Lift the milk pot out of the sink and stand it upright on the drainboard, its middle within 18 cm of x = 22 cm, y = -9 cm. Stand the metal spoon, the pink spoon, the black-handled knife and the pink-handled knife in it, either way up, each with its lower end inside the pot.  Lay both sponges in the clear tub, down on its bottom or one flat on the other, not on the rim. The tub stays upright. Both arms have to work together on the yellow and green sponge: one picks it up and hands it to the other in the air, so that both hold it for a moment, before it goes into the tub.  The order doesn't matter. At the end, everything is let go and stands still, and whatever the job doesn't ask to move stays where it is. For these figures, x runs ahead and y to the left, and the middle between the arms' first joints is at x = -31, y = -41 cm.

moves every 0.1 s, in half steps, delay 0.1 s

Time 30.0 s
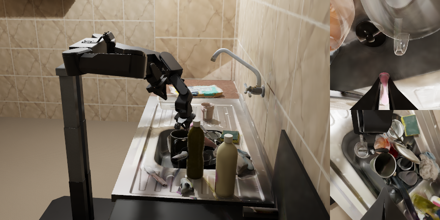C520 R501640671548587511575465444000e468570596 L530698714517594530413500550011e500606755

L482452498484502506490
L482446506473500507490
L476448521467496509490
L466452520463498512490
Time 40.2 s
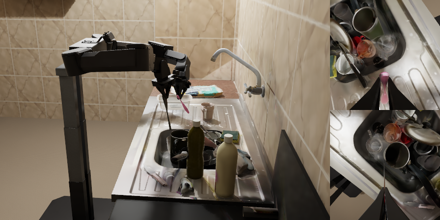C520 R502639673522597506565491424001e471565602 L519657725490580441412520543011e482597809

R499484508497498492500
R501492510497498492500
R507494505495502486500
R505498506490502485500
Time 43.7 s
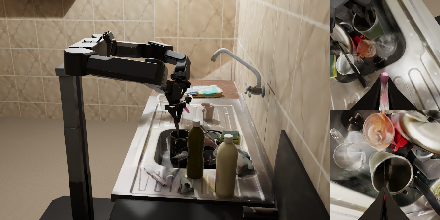C520 R516672676520596480558472423001e487586625 L519657725490580441412520543011e482597809

R507540485
R497536488
R499522492496500502522e498528496
R501516492496502500522e497526494
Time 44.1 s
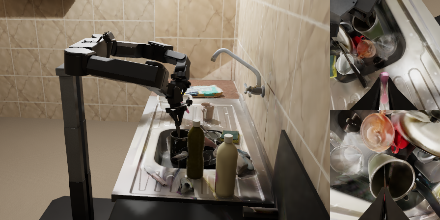C520 R518676676521596480558471423004e487589625 L519657725490580441412520543011e482597809

R495518494500504502516
R499512492
R498482496
R494452499
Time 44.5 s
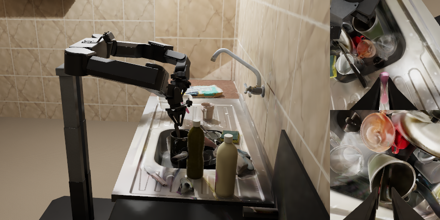C520 R517677676520596479558471423022e487590624 L519657725490580441412520543011e482597809

R487444475502492500500
R481450450504480500500
R470478421502480504523
R468494419502478504523
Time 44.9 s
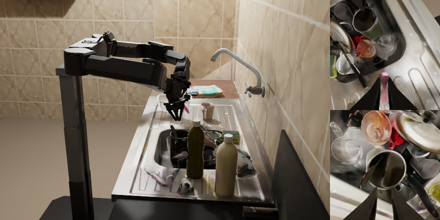C520 R515668671520596483564473428027e484584617 L519657725490580441412520543011e482597809

R468500423502478504512
R478500444500488502500e462504438
R480498444500488500500e457508436 L496494480498500500490
R470502445506480503500 L492486459
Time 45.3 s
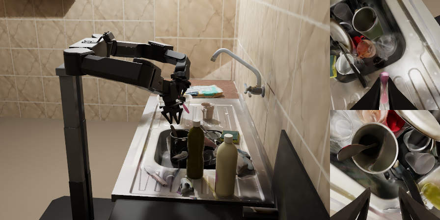C520 R511666658522597487574475438044e475581602 L519657725490580441412520542011e483597808

R462506423505480506500 L486482443496504500490
R478504438500490502500 L483484449496508498490
R480498444500488500500e448506447 L484476441496508498490
R476496442502478502500e438510440 L486474439496506498490
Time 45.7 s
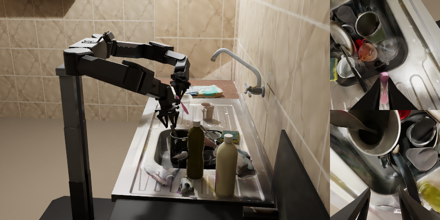C520 R506667648521597492583478448044e465581590 L518656720490579440410519540011e484597806

R468500421504484504500 L483474429496508498490
R478508440502492504500 L480478444496508498490
R480506446500490504500 L483480447498508498490
R480500438502480502500 L484478443496506498490
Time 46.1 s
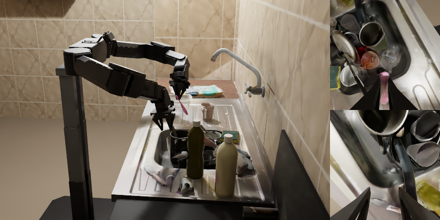C520 R501666638520598499590481460044e453581580 L517653711490578438410520539011e487597802

R479498410500484500500e423502449 L481474430494508499490
R489500427e442510464 L480478444496508498490
R488502443502494502500 L483482447498508498490
R478506440502480504500 L482480442496506498490
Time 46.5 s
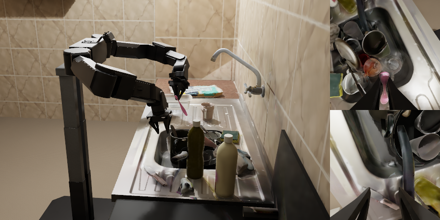C520 R497665627519598503595482473044e442580573 L516651703490577437410520539011e489597798

R477502412502484502500 L479478430496508498490e522508458
R491498429 L478480446496508498490e515508468
R489500435498494502500 L482480443494506499490
R479502434500480504500 L480488442496504500490
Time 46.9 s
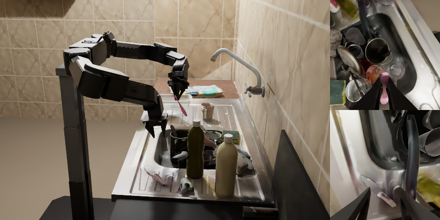C520 R492665616516598508598485486044e434579569 L515648696490576436410521539011e492597793

R477500412500484502500 L473486428494508503490
R487500431e458508484 L474490446496508502490
R496504440502494502500e473512491 L481492448496506500490
R496514438504480504500 L484492439494504501490
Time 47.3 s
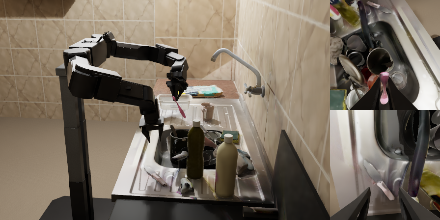C520 R489665604514598511599486500044e427579567 L513647687489575434411521540011e495598787

R494522424502484504500 L479492428494506501490
R503528425502486504500 L477496428496504502490
R509538429503482506500 L481500432
R512540435503484506500 L481500434496504502490e511524449
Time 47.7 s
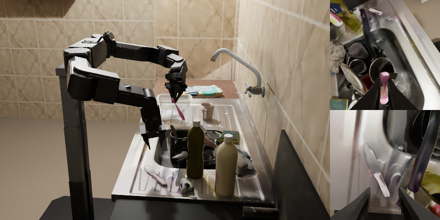C520 R489668592510598516598487518044e427581567 L511646676488573433411522539011e497599781

R521544448503482506500 L479500436494504503490e509528451
R521554446501480508500 L481502436492502503490
R518562442499482510500 L484500437
R507544453497492506500 L487496451
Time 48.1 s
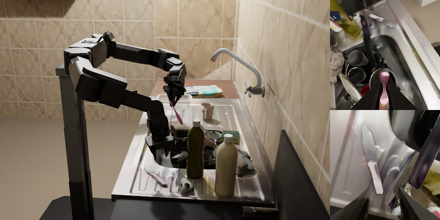C520 R496675583506597521593487534044e434582569 L508647667487571431411522539011e499603773

R498546462497492506500 L485500455496504500490
R497552474501486506500 L490506457
R493558473499488508500 L487508453496502500490
R494548477499490506500e519534508 L483504453
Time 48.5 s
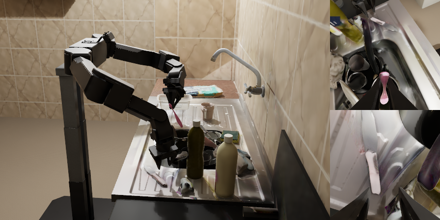C520 R498683578502597523589488543044e441585572 L508648660487571430411522539011e499604768

R492530477496496504500e506528501 L489502469
R493526489 L492498481
R497522494 L493498487
R495526494498498502500 L493498487
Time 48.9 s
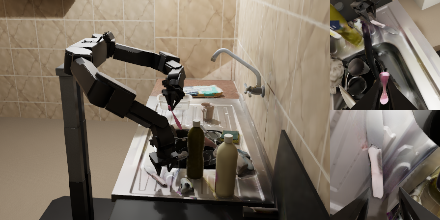C520 R498688576500597523588489546044e443589573 L507648657486570430411522539011e500605764

R493526495 L493498487
R493524493 L493498487
R491524493 L493498489
R491524493500500504500 L495500492
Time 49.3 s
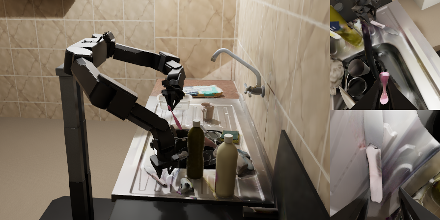C520 R498691576500597523587489547044e444591574 L506648656486570430411522540011e500605764

R493518495
R491512493
R491510493
R489510493
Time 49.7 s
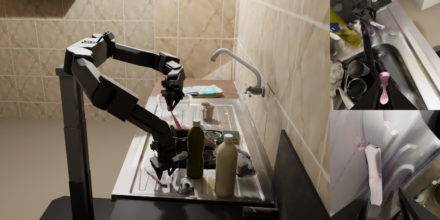C520 R499692576499597523587489547044e445592574 L506648655486570430411522540011e500606763

R491510493
R491510493
R493506495
R496504498
R496502498
R496502498
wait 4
R496506498
R494510497
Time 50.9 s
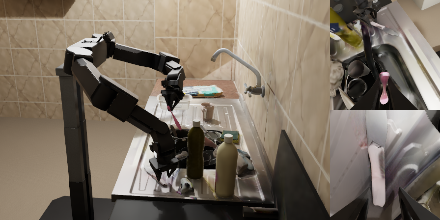C520 R498693575498597523588490547044e445593574 L506648655486570430411523540011e500606763

R494510497
R493508493
R493506491
R495508492
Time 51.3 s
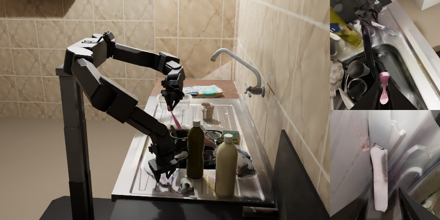C520 R497695576498597523587490548044e445594574 L506648655486570430411523540011e500606763

R497508494
R499508494
R500508496
R500500500
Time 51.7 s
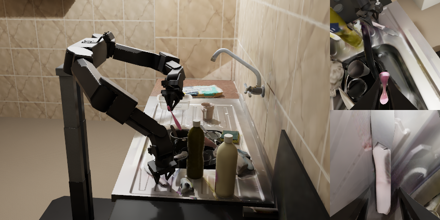C520 R496697575498597523587491548044e445594574 L506648655486570430411523540011e500606763

hold
R500498502
R500496502
R500494502
R502494502
R502492502
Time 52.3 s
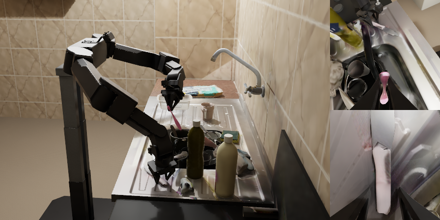C520 R496697575498597523587491548044e445594574 L506648655486570430411523540011e500606763

R502494502
R502492502502500500460 L510526501496500504490
R502492502502500500460 L520552502493500509490
R504492500500500498472 L528576515495496513490
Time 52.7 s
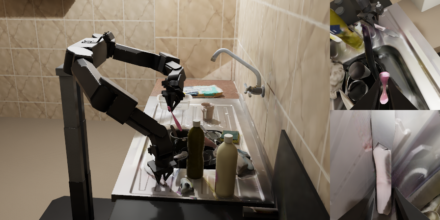C520 R496697575497597523587491548025e445594574 L507650655485567427411523540011e500607763

R504492500500500498481 L528578521495496511490
R504494502502500498481 L520550518499496506490
R504494500502500498481 L524552522499496508490
R502494500 L524558524495500509490
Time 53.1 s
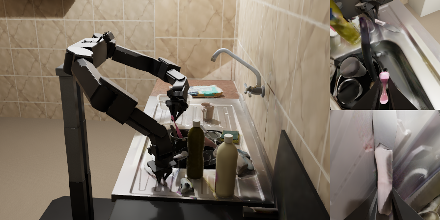C520 R495697575497597523587491548021e445594574 L510662656481562424410520539011e498615763

R502494500 L526558523501494506490
R502478504 L520560520501496508490e490532497
R501462508500496498490 L516560518495502509490
R501466506 L522550514497494508490
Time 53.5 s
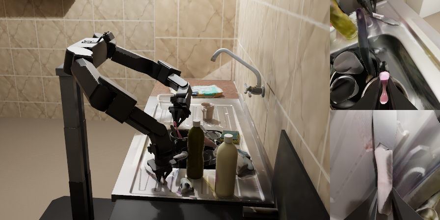C520 R496694575498597523587491548021e443593573 L514672660478559422410517539011e497619762

R486466522495490490490 L518544514502494504490
R472462539490482485490 L511534509
R472462545497482488490 L509532507
R477464553497482486490 L501526506
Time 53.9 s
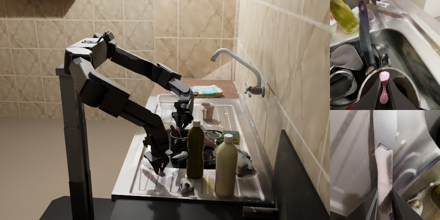C520 R492687578503598518583488554021e436587570 L517679662478557421408516536011e496622760

R480460556492478483490 L496516504
R474456559496478484490 L496512502
R472458557494480482490 L496510502500502500515
R472456561492478481490e446496485 L496510502502502500515
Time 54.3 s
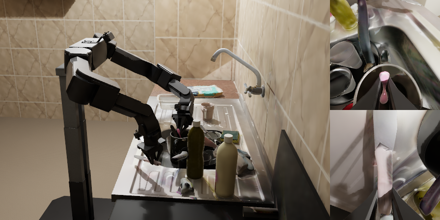C520 R487680586512599512575483564021e426584566 L517681662478557421408516536012e495623760

R474454563494478482490 L496508504502500502512
R479458566494478482490 L496506502
R477464567490476485490 L496506502
R484464560494478484490 L498506502
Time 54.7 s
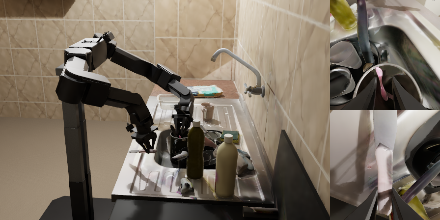C520 R483672596522597507563480575021e418583564 L517682662478557421408516536024e495623760

R501452566492476479490 L502482518
R505448572487474475490 L507456531
R515448585489470475490 L522446534502498498500
R523454584492472479490 L544448538503494494500
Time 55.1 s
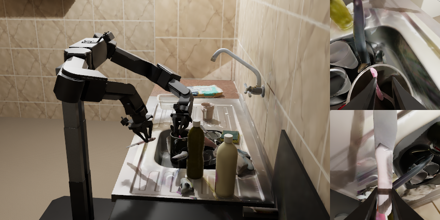C520 R482664607535594503549479585021e417582564 L516681664476558422408512537024e495623761

R525464570492476483490 L545452526503492494500
R530466563492478483490 L550472521508488495516
R536468563492478483490 L563488522514484495516
R541468566492478483490 L570490521516480494509
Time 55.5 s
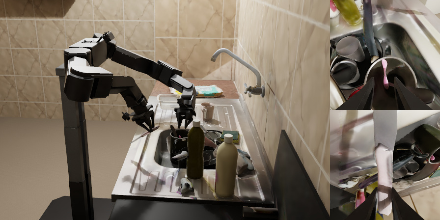C520 R486657619546589502534481592021e425581566 L522676668482563425406512533035e497618764

R543468564492478481490 L564492536516478494500e501488512
R541470566492478481490 L546494542516480494500
R540470562490480483490 L539494546512482497500
R541470568492478483490 L535502565514482497500
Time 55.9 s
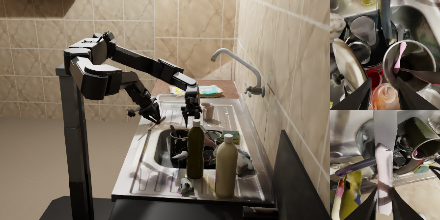C520 R494652630555583502520484597021e437581571 L533677673494573432403512522039e497616765

R543468568492476479490 L538502577516478496500
R536474561492480483490 L529500567514482497500
R530478561490480483490 L527502566514482497500
R533478565488478481490 L527504568516482496500
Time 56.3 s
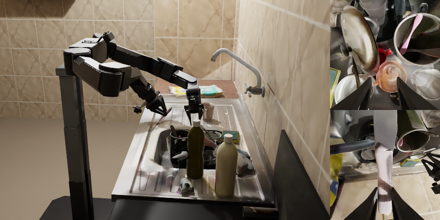C520 R502647641565575505505489599021e449580577 L539679686504581441401512509039e496616772

R526482562490480485490 L523504564514484497500
R524484560490480485490 L527504568514482497500e488504537
R528484559490478483490 L527504570518480498500e487506535
R524486558490480485490 L524504562514482499500
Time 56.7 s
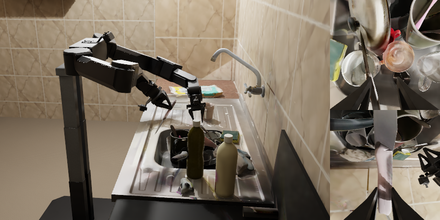C520 R507642652573567509491497600021e459579585 L545682697513588454401513498039e495615777

R524488554488482483490 L527504564514482497500
R526488560488480481490e550472559 L531506571516478496500
R523492552491482487490e542470554 L524504562514482497500
R529490551488482483490 L515528547516482496500
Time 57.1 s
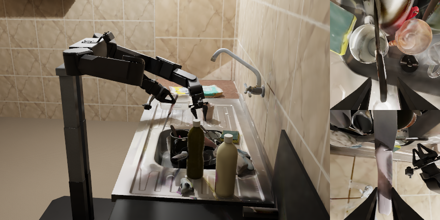C520 R511639664579559516476506597021e468575595 L550684708520592467402516487039e494616780

R533490553486480479490 L509548533518480496500
R521500546489484487490 L496546519514488499500
R520496540491486487490 L490538505506496501500
R521498532490488485490 L500526496
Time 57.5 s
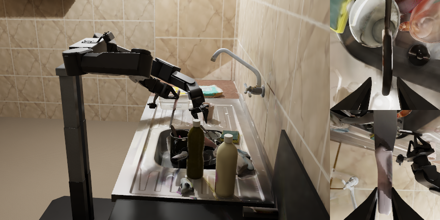C520 R515638673583551522465516592021e475571605 L552691715525594478405520477039e493619780

R522498538490486485490 L504524498
R515496533493488489490 L500524504
R514502519493492491490 L500516504
R512504519495492490490 L500506502
